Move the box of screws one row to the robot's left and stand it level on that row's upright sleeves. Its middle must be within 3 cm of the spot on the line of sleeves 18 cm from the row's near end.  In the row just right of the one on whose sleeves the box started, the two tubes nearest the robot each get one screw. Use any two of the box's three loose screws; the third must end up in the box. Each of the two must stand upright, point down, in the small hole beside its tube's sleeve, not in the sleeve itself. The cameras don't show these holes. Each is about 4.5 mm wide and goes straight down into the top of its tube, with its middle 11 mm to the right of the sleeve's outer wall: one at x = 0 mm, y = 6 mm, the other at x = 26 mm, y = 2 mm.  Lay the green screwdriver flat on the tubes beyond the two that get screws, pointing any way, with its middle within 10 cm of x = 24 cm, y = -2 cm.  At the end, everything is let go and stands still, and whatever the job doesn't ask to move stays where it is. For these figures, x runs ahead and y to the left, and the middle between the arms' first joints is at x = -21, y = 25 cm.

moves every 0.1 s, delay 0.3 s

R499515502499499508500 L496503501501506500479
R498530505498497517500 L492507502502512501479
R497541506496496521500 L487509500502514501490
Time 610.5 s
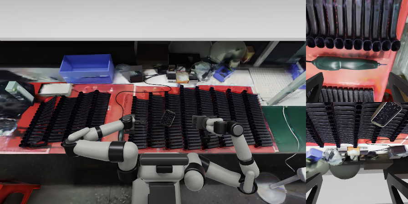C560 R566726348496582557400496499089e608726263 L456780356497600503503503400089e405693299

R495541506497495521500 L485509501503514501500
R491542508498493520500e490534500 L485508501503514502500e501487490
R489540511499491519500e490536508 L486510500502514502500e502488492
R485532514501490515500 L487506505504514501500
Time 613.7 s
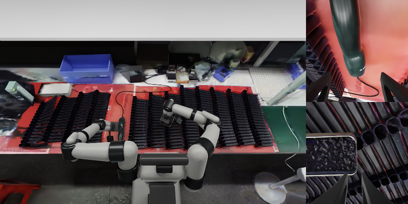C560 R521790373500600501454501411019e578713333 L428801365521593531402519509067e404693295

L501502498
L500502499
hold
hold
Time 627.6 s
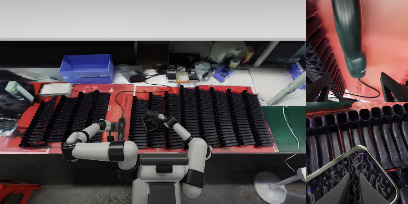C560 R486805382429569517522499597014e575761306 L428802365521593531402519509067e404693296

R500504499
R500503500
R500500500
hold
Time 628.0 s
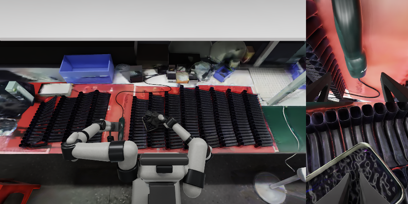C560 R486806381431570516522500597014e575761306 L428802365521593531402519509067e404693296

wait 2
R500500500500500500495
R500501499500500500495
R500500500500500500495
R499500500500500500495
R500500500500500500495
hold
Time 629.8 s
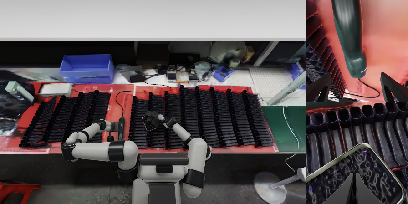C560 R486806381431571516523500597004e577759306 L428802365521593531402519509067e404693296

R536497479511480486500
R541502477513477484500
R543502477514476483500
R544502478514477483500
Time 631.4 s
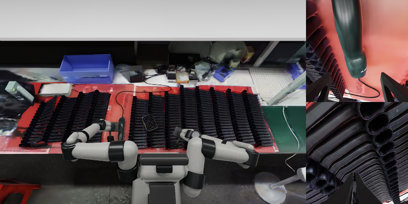C560 R545802350485594532409474533004e610705290 L428802365521593531402519509067e404693296

R537505475511479484500
R533507477510481486500
R522514484507488491500
R515522487503494495500
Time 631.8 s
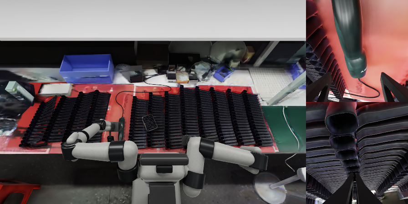C560 R559803343493589546400491501004e611694284 L428802365521593531402519509067e404693296

R504521493501497500500
R497518497499499504500
R497512500499500504500
R498508502500501503500
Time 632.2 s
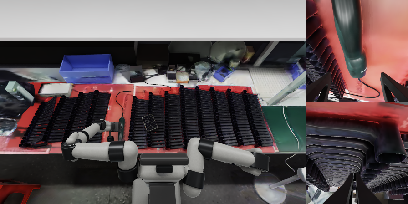C560 R567808337495584553401504485004e610693282 L428802365521593531402519509067e404693296

R498504500
R499503499e496500501
hold
R499497506
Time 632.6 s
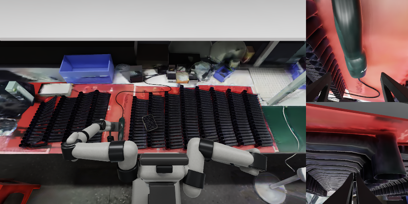C560 R566813336492584553401500484004e611697283 L428802365521593531402519509067e404693296

R499496510
R499499502
R499500499
hold
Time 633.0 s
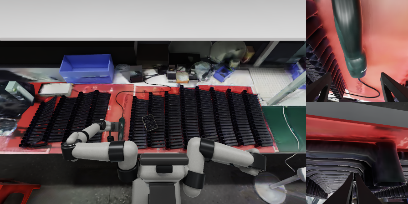C560 R567814336492585552401500485004e610697283 L428802365521593531402519509067e404693296

hold
hold
hold
hold
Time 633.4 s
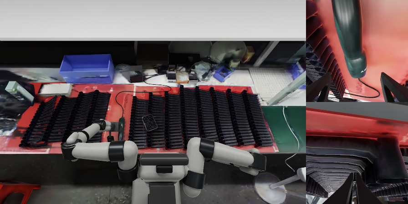C560 R567813336492585552401500485004e610697283 L428802365521593531402519509067e404693296

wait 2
R499501499
R497502496499500502500
R497502496
R499504497500501502500
R500506499500501502500
R501506498
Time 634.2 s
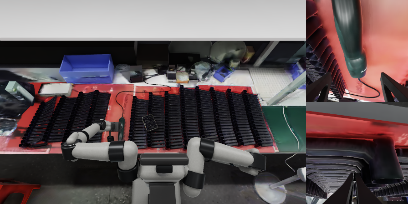C560 R566813336490585552401498485004e610698283 L428802365521593531402519509067e404693296

R501504498
R501502499
R501502499
R501502499
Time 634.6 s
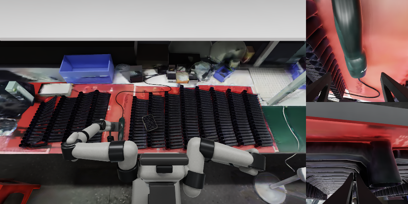C560 R565814336489585552401496486004e611699284 L428802365521593531402519509067e404693296

R502502498
R502501499
hold
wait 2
R501501500
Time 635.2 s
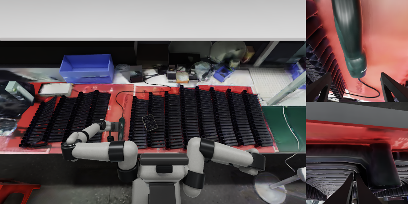C560 R566815335489585552401496486004e611699284 L428802365521593531402519509067e404693296

R501502501500500501500
R502502501
R501502501
R500502501
R500502501
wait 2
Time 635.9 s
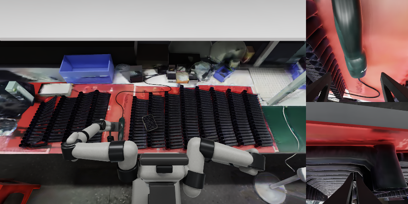C560 R567816335488585552401495486004e611699284 L428802365521593531402519509067e404693296

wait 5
R500501500500500501500
R500503499
R500504499499500501500
R499504499499500502500
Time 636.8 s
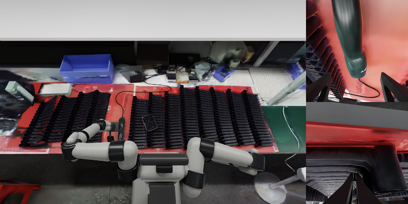C560 R566816336488585552401494486004e611700284 L428802365521593531402519509067e404693296

R499503499
R500502499
hold
hold
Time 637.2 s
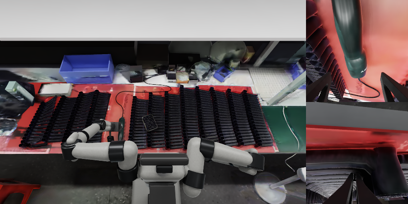C560 R566817335486585551401492486004e611701284 L428802365521593531402519509067e404693296

hold
hold
R500500499500500500514
R500500499500500500505
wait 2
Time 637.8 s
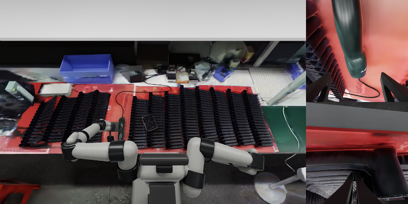C560 R566817336486585552401492486008e611701284 L428802365521593531402519509067e404693296

hold
hold
hold
hold
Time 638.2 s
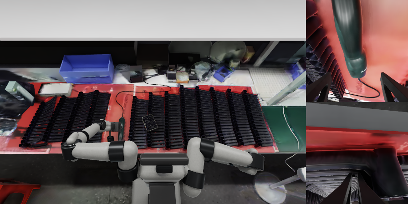C560 R566818336486585551401492486008e611700284 L428802365521593531402519509067e404693296

hold
R501489499
R501479497
R497471498498502502500
R494467504498504503500
R484473510494510507500
R475483512489515510500
R467489517487518512506
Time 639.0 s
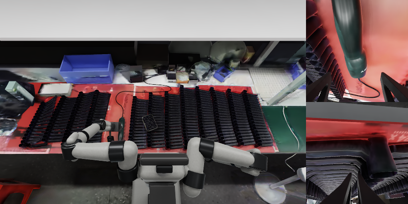C560 R565808335486585550401490490008e610694283 L428802365521593531402519509067e404693296

R462491522487519514506
R460493520486519515505
R460493520486519514500
R461493520486519514500
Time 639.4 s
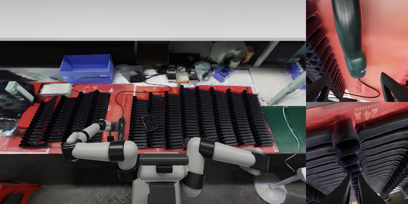C560 R555804340482591537406473520012e610694284 L428802365521593531402519509067e404693296

R460493520486520515500
R463494520486521514500e494520522
R463494520486520514500e492520523
R462492522486519513500
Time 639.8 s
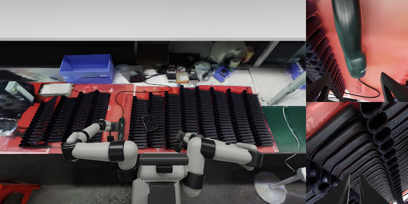C560 R540802345472593525421463548013e610702290 L428802365521593531402519509067e404693296

R462492523487519514500
R461495516485519515500
R461497515484520515500
R461495516484520515500
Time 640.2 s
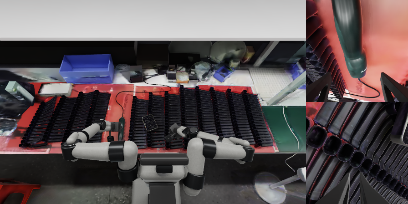C560 R525799356458589517452462579013e607713298 L428802365521593531402519509067e404693296

R460494516485520515500
R460495516485520515500
R460494517485520515500
R464498515487518513500
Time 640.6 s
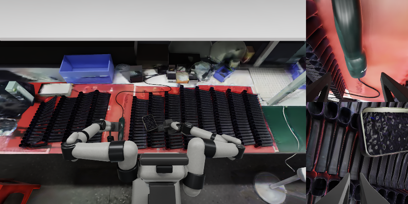C560 R511798362445582511485477596013e602726304 L428802365521593531402519509067e404693296

R468502513490515512500
R478508507493509507500
R488512504495505503500
R494509503498502500500
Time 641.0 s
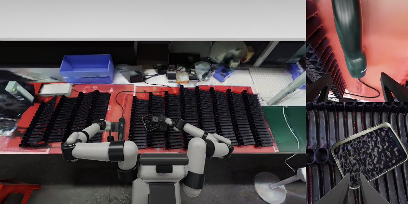C560 R497797369433573513514495599013e595738308 L428802365521593531402519509067e404693296

R497508501499501498500
R498503501
R499500502
R499498502
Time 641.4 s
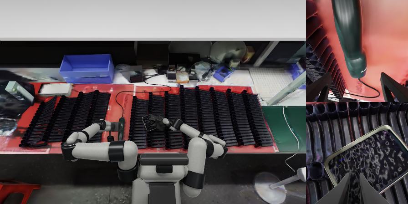C560 R494802370433573512518500598013e591744308 L428802365521593531402519509067e404693296

R500498502
R500498502
R499498502
R499498502
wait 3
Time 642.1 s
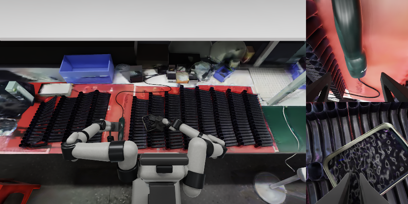C560 R494802370433574512519500598013e590744309 L428802365521593531402519509067e404693296

R496501500
R492502501499499499500
R493504500
R496504501499499499500
R499506500499499498500
R499506499
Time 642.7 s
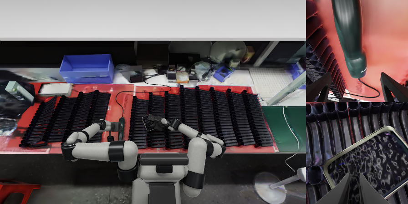C560 R492803370434574512518500598013e589745310 L428802365521593531402519509067e404693296

R500503499
R500502498
R500501498
R500501498
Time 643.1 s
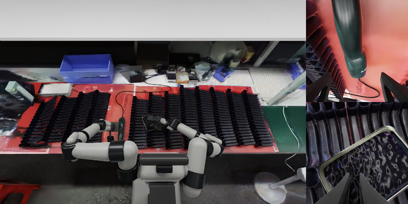C560 R491804371435575512518500598013e587746311 L428802365521593531402519509067e404693296

R500501498
R500501498
R500501498
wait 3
R501502499500499499500
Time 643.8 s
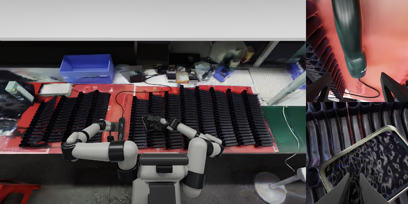C560 R491805370435575511518501598013e587746311 L428802365521593531402519509067e404693296

R501503498
R500503498
R500502500500500499500
R500503500
R499503500500500498500
R499502500
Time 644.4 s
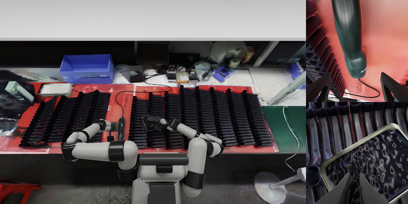C560 R492806369436576510517501599013e587745311 L428802365521593531402519509067e404693296

R500503500
R500500500
hold
hold
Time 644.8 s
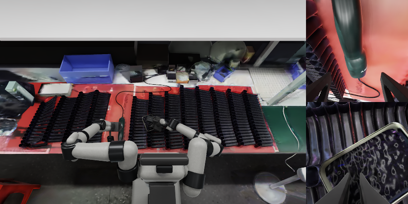C560 R491806369437577510516500599014e587746312 L428802365521593531402519509067e404693296

hold
R500500500500500500495
R500500500500500500495
R500500500500500500495
R500500500500500500495
R500500500500500500495
hold
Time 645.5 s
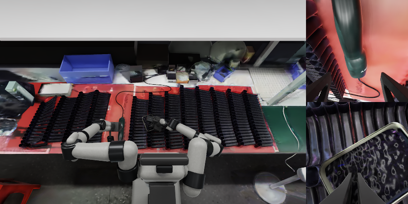C560 R491806369437577510517500599006e586746312 L428802365521593531402519509067e404693296

hold
hold
R500500500500500500506
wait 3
R502487499501499499500
R504474498502497499500
R513474494506491496500
R523484489508487491500
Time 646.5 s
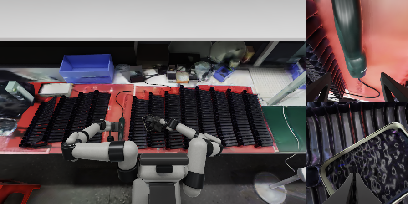C560 R492806369438578510517500599004e588744312 L428802365521593531402519509067e404693296

R534496483511482487500
R538498482514479487500
R542500482514479486500
R542501482513479485500
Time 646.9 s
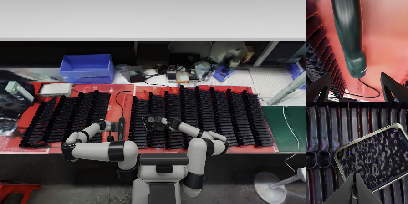C560 R499799364446583508498489599004e594733312 L428802365521593531402519509067e404693296

R539499483514478485500
R539499483515478485500
R539499481514478485500
R540500481513478485500
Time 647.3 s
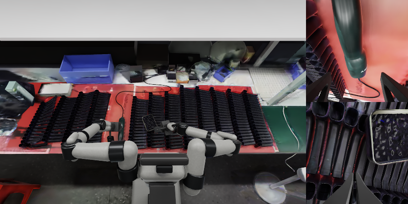C560 R515800357461591512464473589004e602718307 L428802365521593531402519509067e404693296

R539499482514478486500
R539499482514479486500
R538499482514479486500
R537498484514478486500
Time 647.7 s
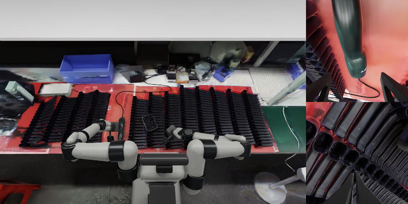C560 R531802348477595521431469566004e606705299 L428802365521593531402519509067e404693296

R537498483514478486500
R537499482514478487500
R538500481513479487500
R540501482513479485500
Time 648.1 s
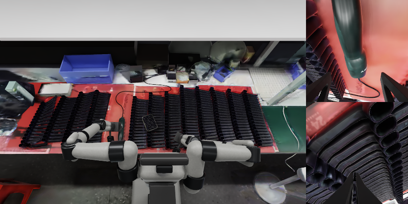C560 R546802341488593535409476534004e607695290 L428802365521593531402519509067e404693296

R536504483512481486500
R531507485511483488500
R520513490507489493500
R510519492503493497500
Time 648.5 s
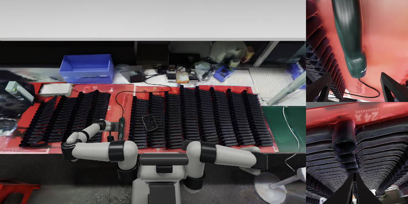C560 R560803333493587549400492500004e607689283 L428802365521593531402519509067e404693296

R500519494499496501500
R495517497497498503500
R496512500497499503500
R498509500497499503500
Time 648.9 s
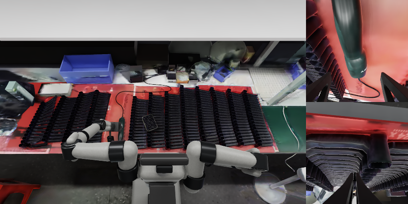C560 R566809330494584554401501488004e607690282 L428802365521593531402519509067e404693296

R498505498
R499502499
R499502498
R499502498
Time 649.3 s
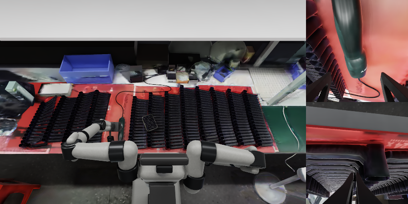C560 R566812331491585553401497487004e607693285 L428802365521593531402519509067e404693296

R498502498
R499502498
R500501498
hold
hold
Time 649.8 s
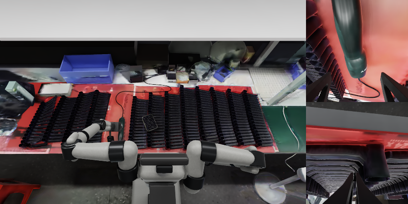C560 R566812330491585552401497487004e607693285 L428802365521593531402519509067e404693296

hold
R500502498
R500504497
R500504498
R499504499499500501500
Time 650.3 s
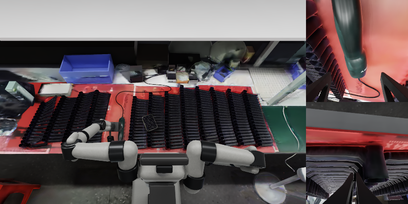C560 R565812330490585551401496487004e607693285 L428802365521593531402519509067e404693296

R499504501
R499505502499499501500
R499505500
R499502502
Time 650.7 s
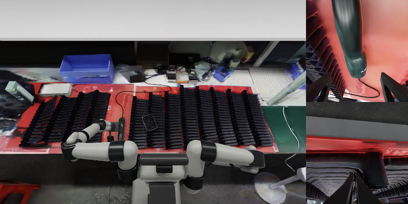C560 R566814329490586550401496487004e608694286 L428802365521593531402519509067e404693296

hold
hold
hold
hold
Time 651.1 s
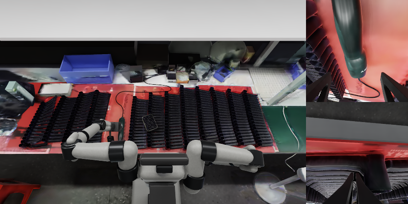C560 R566815329489586549401495487004e608695287 L428802365521593531402519509067e404693296

R499501501499500501500
R499503501
R500504500
R500504498498500501500
R500504499
R500504501499499501500
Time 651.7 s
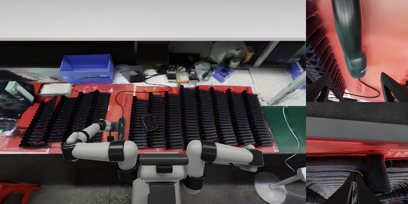C560 R565816329488587549401494486004e608696287 L428802365521593531402519509067e404693296

R499503499
hold
hold
hold
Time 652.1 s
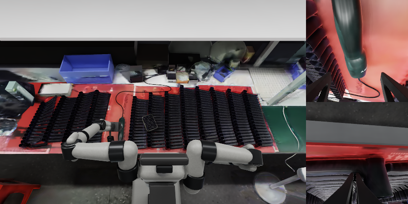C560 R565817330487587548401493486004e608697288 L428802365521593531402519509067e404693296

R500501499499500500514 L505514499500497500500
R500501499499500500505 L510528498500494500500
L511527497499495500500
L510527495499497500500
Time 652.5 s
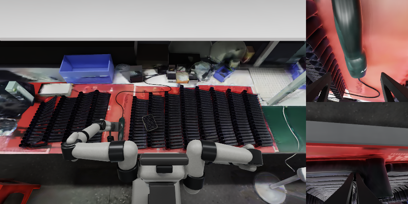C560 R565818330487587548401493486006e608697288 L428802365521593531402519509067e404694296

L506529499500496500500
R502493497 L506530498
R503486494 L507526497
R504480490 L503513501
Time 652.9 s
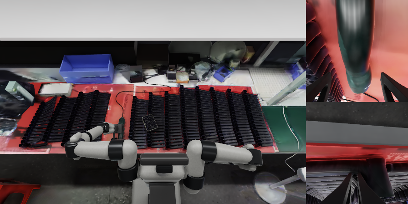C560 R565818330486587547401492486008e608696287 L432814365519593532402520502067e404701299

R504477493 L499503503
R503480496 L497499504
R503483496 L497499503
R501485497 L497499503
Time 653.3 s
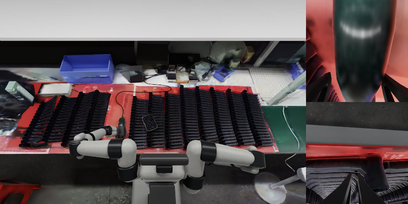C560 R566814326487588545401493487008e607693284 L435821363521593531402521501067e405706302

R500487498 L497499503
R500489499 L497499502
R500490499 L498500502
R500491499
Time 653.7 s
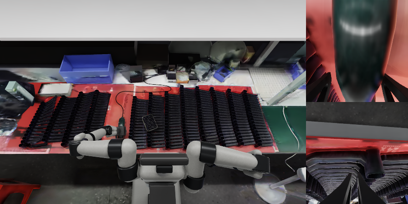C560 R568808323488588546401493487008e607687279 L435821364520593531402521501067e405706302

R500492499
R499491500
R499491500
R498493501 L500500500500500500460
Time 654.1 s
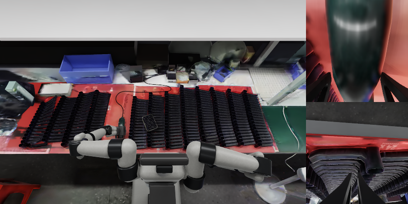C560 R568806322488588546401493487008e606684276 L434820364520593532402520501067e405706302

R498496501 L500500500500500500460
R498497502 L500500500500500500460
R498497502 L501500500500501500460
R498497502 L501500500500501500460
